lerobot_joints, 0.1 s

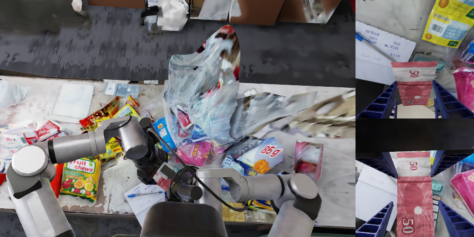R joints -64 -44 54 -137 -58 86 -50, 284 10 94, 27 42 -87, 85 -53 0, 80. L joints -91 59 -80 -106 108 68 -34, 312 58 86, -14 -22 -97, 86 -52 0, 64. Camera 71 -12 1100, 42 1 -91, 5 -100 1
{"right_j1.pos": -64.3, "right_j2.pos": -44.3, "right_j3.pos": 53.6, "right_j4.pos": -137.3, "right_j5.pos": -57.6, "right_j6.pos": 86.3, "right_j7.pos": -49.9, "right_grip.pos": 77, "left_j1.pos": -91.4, "left_j2.pos": 58.8, "left_j3.pos": -79.6, "left_j4.pos": -105.8, "left_j5.pos": 107.6, "left_j6.pos": 68.5, "left_j7.pos": -33.9, "left_grip.pos": 62}

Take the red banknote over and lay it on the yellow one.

{"right_j1.pos": -63.9, "right_j2.pos": -43.7, "right_j3.pos": 54.4, "right_j4.pos": -136.3, "right_j5.pos": -56.6, "right_j6.pos": 85.6, "right_j7.pos": -50.4, "right_grip.pos": 77, "left_j1.pos": -91.4, "left_j2.pos": 58.8, "left_j3.pos": -79.6, "left_j4.pos": -105.8, "left_j5.pos": 107.6, "left_j6.pos": 68.5, "left_j7.pos": -33.9, "left_grip.pos": 52}
